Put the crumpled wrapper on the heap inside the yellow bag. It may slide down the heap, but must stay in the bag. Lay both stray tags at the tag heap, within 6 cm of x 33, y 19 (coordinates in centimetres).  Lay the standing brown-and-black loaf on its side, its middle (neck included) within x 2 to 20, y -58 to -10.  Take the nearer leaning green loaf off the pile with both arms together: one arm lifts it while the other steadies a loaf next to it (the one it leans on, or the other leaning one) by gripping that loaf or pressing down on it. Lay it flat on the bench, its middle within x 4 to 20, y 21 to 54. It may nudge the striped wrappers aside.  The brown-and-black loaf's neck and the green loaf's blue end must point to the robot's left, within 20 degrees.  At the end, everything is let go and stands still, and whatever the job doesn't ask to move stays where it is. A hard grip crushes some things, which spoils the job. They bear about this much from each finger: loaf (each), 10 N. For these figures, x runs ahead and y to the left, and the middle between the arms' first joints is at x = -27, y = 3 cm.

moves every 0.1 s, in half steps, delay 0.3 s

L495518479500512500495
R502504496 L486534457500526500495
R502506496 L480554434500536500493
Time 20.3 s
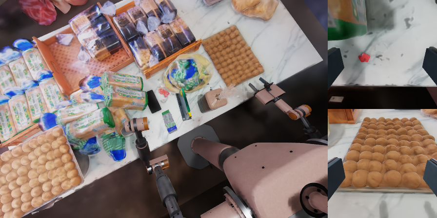C582 R657731328458539582589500546078e738703200 L463728251499600499589502546078e485708193

R501504498 L477564421500544500493
L476572416498544499493
L476574418498542499493
L483576442497528501493
L487576464497514501493
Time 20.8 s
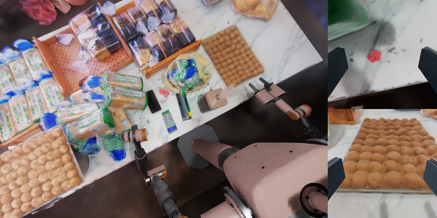C582 R657731328458538582589500546078e738703200 L461740239500600501599500517068e482713177

L493568483497506501493
L497562489497500501493
L496536494499500502493e516508490
L496512494499500502493e510504498
L496500498499500502494
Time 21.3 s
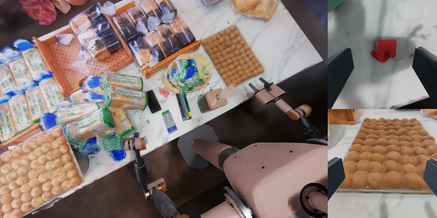C582 R657731328458538582589500546078e738703200 L458757229501600501600499499057e481716158

L495498497
L495500497
L495500497
hold
hold
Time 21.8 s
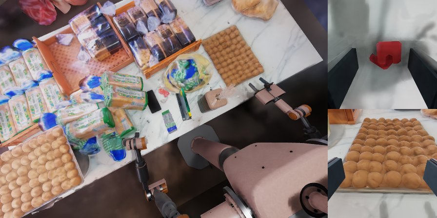C582 R657731328458538582589500546078e738703200 L458761229500600501600500499048e483717157

L500502500
L502502501
L503504499
L504504502
L504504502
L502504501
L502504501
L502506501
L502506501
L500506500
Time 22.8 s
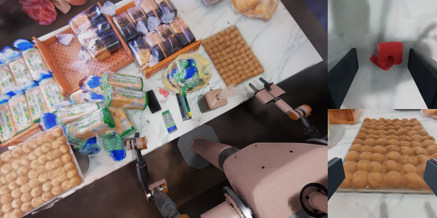C582 R657731328458538582589500546078e738703200 L458761229499600501600501499048e483717156

L501506498
L500504500
L500500500
hold
L500500500
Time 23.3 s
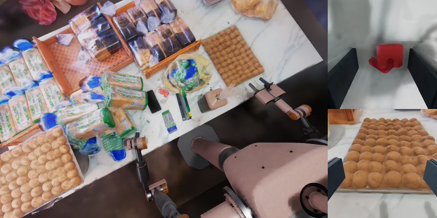C582 R657731328458538582589500546078e738703200 L458762229499600501600501499048e484717156

hold
L500500500500500500495
L500500500500500500495
L500500500500500500493
L500500500500500500493
L498500499500500500493
L497500501500500500493
L497500501500500500493
L500500500500500500493
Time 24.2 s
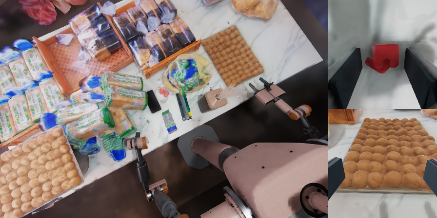C582 R657731328458538582589500546078e738703200 L459762229500600501600500499040e484717156

L500500500500500500493
L500500500500500500493
L498500499500500500493
L498500499500500500493
L500500500500500500493
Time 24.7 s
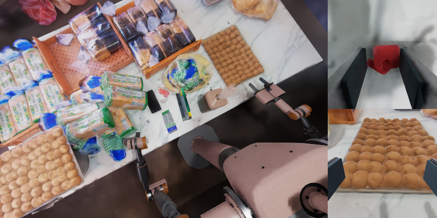C582 R657731328458538582589500546078e738703200 L459762229500600501600500499030e484717157

L500500500500500500495
L500500500500500500495
L500500500500500500507
hold
hold
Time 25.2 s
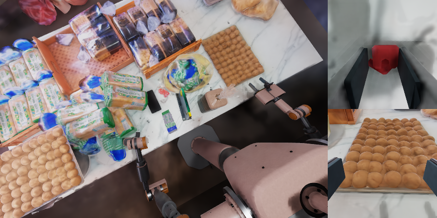C582 R657731328458538582589500546078e738703200 L459762229500600501600500499028e484717157

hold
L500476500
L500452500
L507436513502498501500
L514430525
L533450555500494500500
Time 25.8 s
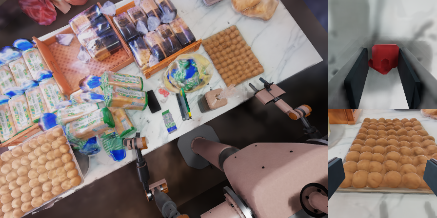C582 R657731328458538582589500546078e738703200 L459760229500600500600500499028e484717158

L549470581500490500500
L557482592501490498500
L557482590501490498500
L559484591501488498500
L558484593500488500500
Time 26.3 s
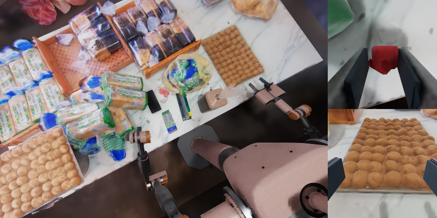C582 R657731328458538582589500546078e738703200 L465748240500600500600500506028e484715172

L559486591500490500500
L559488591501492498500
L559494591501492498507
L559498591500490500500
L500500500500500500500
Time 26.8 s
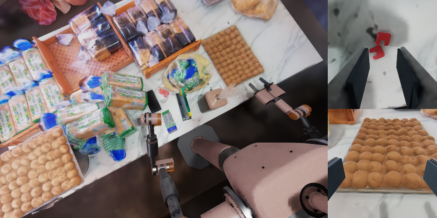C582 R657731328458538582589500546078e738703200 L479745263500600500599500517026e492712193

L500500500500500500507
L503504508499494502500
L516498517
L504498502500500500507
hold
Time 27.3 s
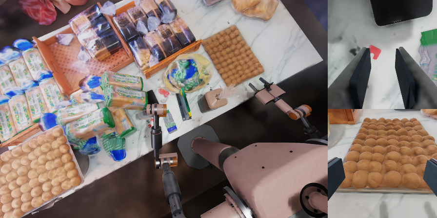C582 R657731328458538582589500546078e738703200 L486745273500600500597500522023e497709201

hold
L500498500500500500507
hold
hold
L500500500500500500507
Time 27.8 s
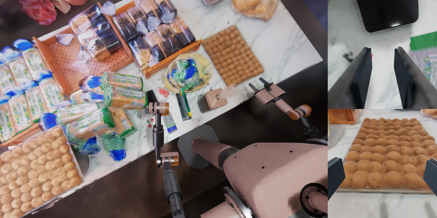C582 R657731328458538582589500546078e738703200 L487745274500600500598500522020e498709203

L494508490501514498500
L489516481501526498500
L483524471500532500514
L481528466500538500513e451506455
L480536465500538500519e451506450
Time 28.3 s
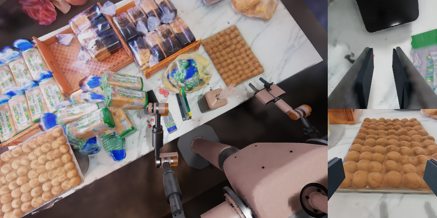C582 R657731328458538582589500546078e738703200 L486745274501600501599499515018e496709201

L479544467499536502515
L489552478497518501505
L496554491
L499532497
L501512498
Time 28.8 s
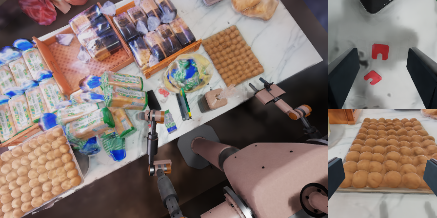C582 R657731328458538582589500546078e738703200 L482754266501600501599500484046e488711191

hold
hold
L498502499502502501500
L498504499
L499504497
L499504497
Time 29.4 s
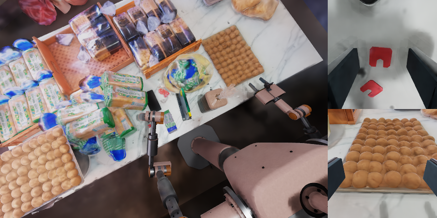C582 R657731328458538582589500546078e738703200 L482760266501600500599499484046e487712188

L496504498
L496504498
L498506499
L498506499
L498504499
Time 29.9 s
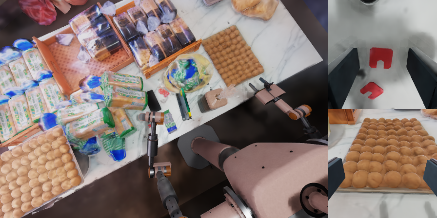C582 R657731328458538582589500546078e738703200 L482761266501600501599499483046e487712188

L498504499
L498506499
L498506499
L500506500
L500506500
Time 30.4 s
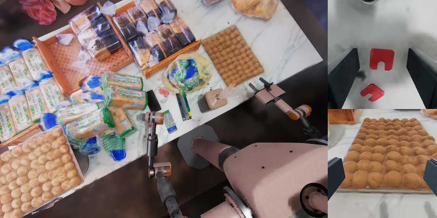C582 R657731328458538582589500546078e738703200 L482762265501600501599499483046e487713187

L500500500
hold
L500500500
hold
L500500500500500500495
L502500501500500500495
L500500500500500500493
L500500500500500500493
L500500500500500500493
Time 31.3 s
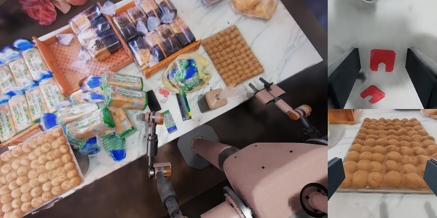C582 R657731328458538582589500546078e738703200 L481762265501600501599500483043e487713187

L500500500500500500493
L500500500500500500493
L500500500500500500493
L500500500500500500493
L500500500500500500493
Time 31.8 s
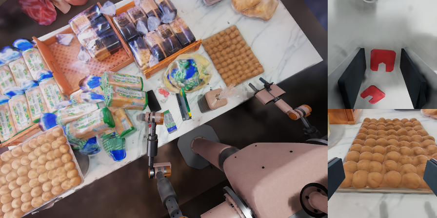C582 R657731328458538582589500546078e738703200 L481762265501600501599500483032e487713187

L500500500500500500493
L500500500500500500493
L500500500500500500493
L500500500500500500495
L500500500500500500495
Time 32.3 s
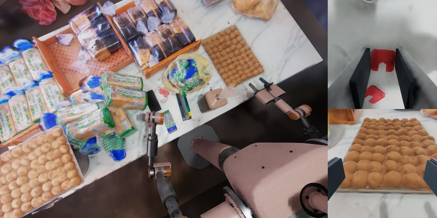C582 R657731328458538582589500546078e738703200 L481762265501600501599500483023e487713187

L500500500500500500507
hold
hold
hold
L500480500
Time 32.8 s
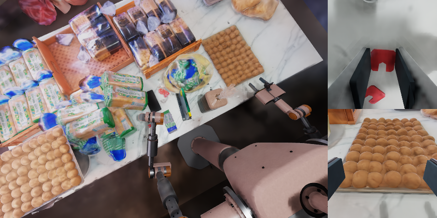C582 R657731328458538582589500546078e738703200 L481762265501600501599500483023e487713187

L500460500
L509450513500496500500
L517450529500492500500
L532470552502484501500
L543488569503478499500
L551498576501478498500
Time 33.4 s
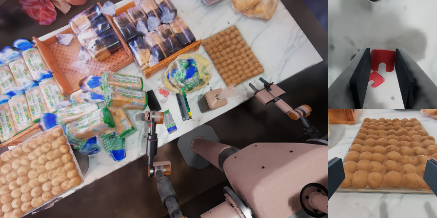C582 R657731328458538582589500546078e738703200 L482755266500600500599500485023e488711191

L550498577500478500500
L550498577500478500500e523466565
L550498577500478500500e515460564
L549498576500480500500
L549496576500478500500
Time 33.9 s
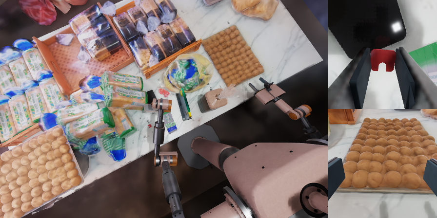C582 R657731328458538582589500546078e738703200 L493753283500600500600500506023e497706206

L542508567500482500500
L536520557500488500500e502458544
L519530532500492500500e481470524
L503530515
L498528504
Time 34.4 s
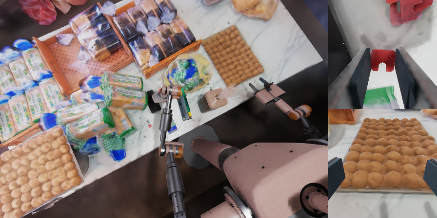C582 R657731328458538582589500546078e738703200 L505754302501600501597499524023e503697220

L500526500
L500514500e482492500
L501506498e481492502
hold
hold
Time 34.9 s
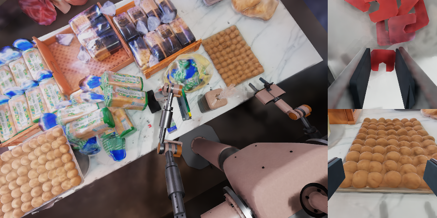C582 R657731328458538582589500546078e738703200 L507761305501600501596499527023e501693223

hold
hold
L500500500500500500514
L499500502500500500514
L499498502500500500505
hold
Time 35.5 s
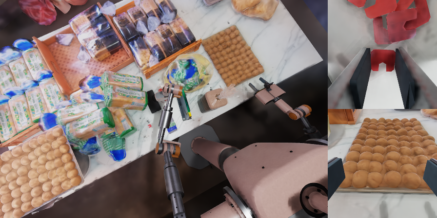C582 R657731328458538582589500546078e738703200 L507761305501600500596499526027e499693223

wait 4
L499474497
L498448495
L486440475500498500500
L473444452500494500500e447510468
L456470428500488500500e433526441
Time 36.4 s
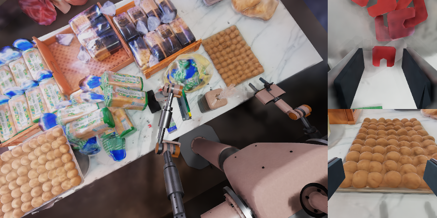C582 R657731328458538582589500546078e738703200 L507758304501600500597499526037e498693222

L444492411500488500500
L440504402500486500505
L442504403500486500505
L443502401500486500500
L443502401500484500500
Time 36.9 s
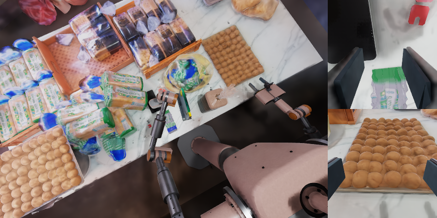C582 R657731328458538582589500546078e738703200 L497749289501600500594499534038e487698211

L442502403500484500500
L442502403500486500500
L453522420500488500505
L465542437500490500505
L483554467
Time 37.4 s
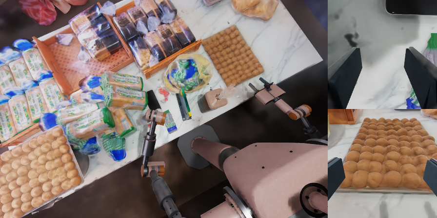C582 R657731328458538582589500546078e738703200 L483749265501600501589499546041e478707190

L493558487
L499536497
L499510497
hold
hold
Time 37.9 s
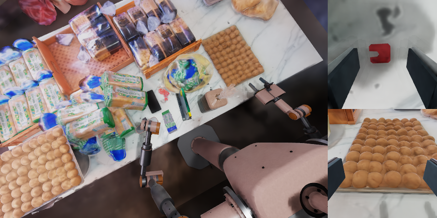C582 R657731328458538582589500546078e738703200 L477759255501600501585498552046e476710176

hold
L500502500
L500504500
L498506499
L498506499
L498506499
L498506499
L498504499
L498504499
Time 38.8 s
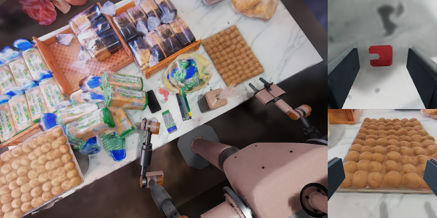C582 R657731328458538582589500546078e738703200 L477761254501600501585498552046e476711175

L498504499
L498506499
L500506500
L500506500
L500500500
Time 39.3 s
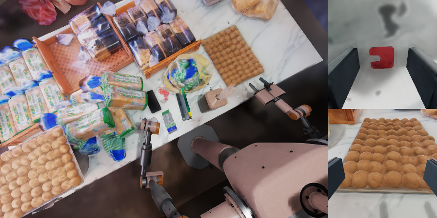C582 R657731328458538582589500546078e738703200 L476762254501600501585498552046e476711175

L500500500
L500500500
L501498498
hold
L500500500500500500495
L500500500500500500495
L500500500500500500493
L500500500500500500493
L500500500500500500493
L500500500500500500493
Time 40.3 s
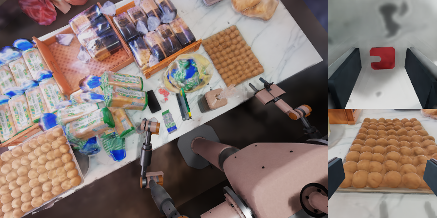C582 R657731328458538582589500546078e738703200 L476762254501600501585499552041e476711175

L500500500500500500493
L500500500500500500493
L500500500500500500493
L500500500500500500493
L500500500500500500493
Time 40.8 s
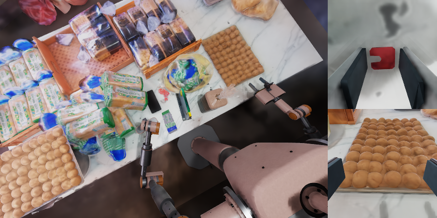C582 R657731328458538582589500546078e738703200 L476762254501600501585499552029e476711175

L500500500500500500493
L500500500500500500493
L500500500500500500495
L500500500500500500495
L500500500500500500507
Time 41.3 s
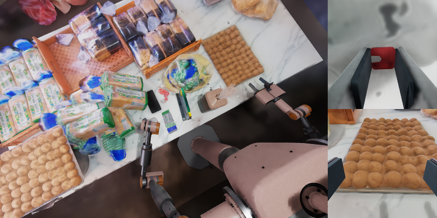C582 R657731328458538582589500546078e738703200 L476762254501600501585499552022e476711175

hold
hold
hold
L500480500
L500460500
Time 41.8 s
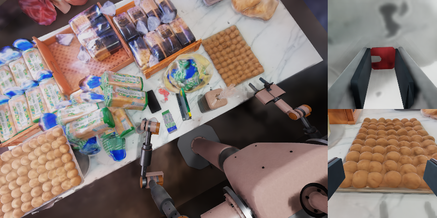C582 R657731328458538582589500546078e738703200 L476762254501600501585499552022e476711175

L504450509
L509448518
L523464543500506500500
L537482564500510500500
L545494575500510500500
L544498576500508500500
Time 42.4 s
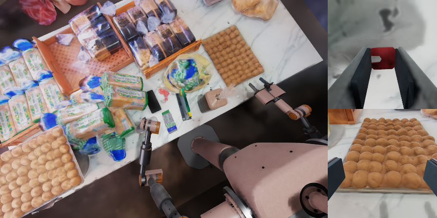C582 R657731328458538582589500546078e738703200 L477753256500600500586500551022e476709180

L544498576500508500500
L545498575502510501500
L545498575502510501500
L544500576500508500500
L544498576500508500500
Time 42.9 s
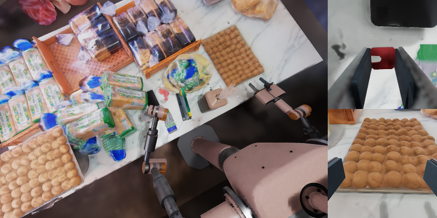C582 R657731328458538582589500546078e738703200 L488751274501600500589499545022e481704197

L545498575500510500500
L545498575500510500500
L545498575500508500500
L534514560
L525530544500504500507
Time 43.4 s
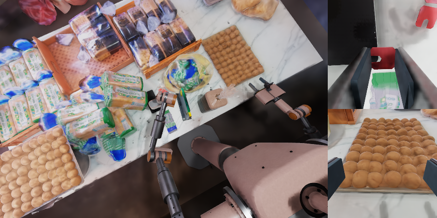C582 R657731328458538582589500546078e738703200 L499752293501600500593499537021e489697213

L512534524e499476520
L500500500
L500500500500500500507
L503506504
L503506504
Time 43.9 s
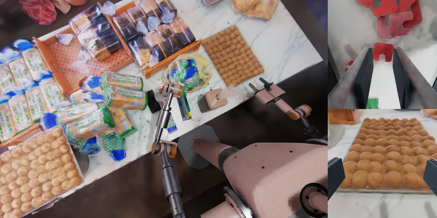C582 R657731328458538582589500546078e738703200 L507756304501600500595499533019e494690223

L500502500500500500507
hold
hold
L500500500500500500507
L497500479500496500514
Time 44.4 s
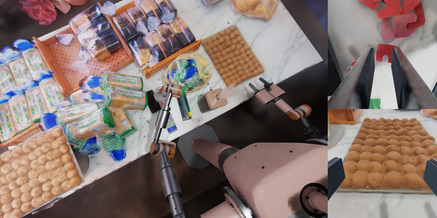C582 R657731328458538582589500546078e738703200 L506756305501600501594499533016e493690223

L497500458500494500500
L494502441500494500493
L492504436500492500493
L492510444500492500494e470526453
L495518453500494500495e473520461
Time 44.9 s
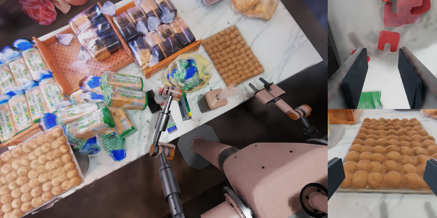C582 R657731328458538582589500546078e738703200 L506756299501600501593499536026e491693219

L496526473
L499532488
L499520497
L501506498
hold
